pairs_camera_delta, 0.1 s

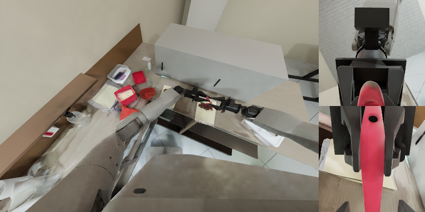R 349 -33 605, -85 -33 41, 36 -93 -2, 39. L 319 -43 575, 84 33 -42, -36 93 1, 18. Base. Camera 741, -1 -43 -90

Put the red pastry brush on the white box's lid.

R: position x=-4 y=-1 z=+2 grip=+1 | L: position x=+0 y=+0 z=+0 rotation rx=+0.1 ry=+0.0 rz=+0.0 grip=-18 | base forward=+0 left=+0 turn_left=+0.0
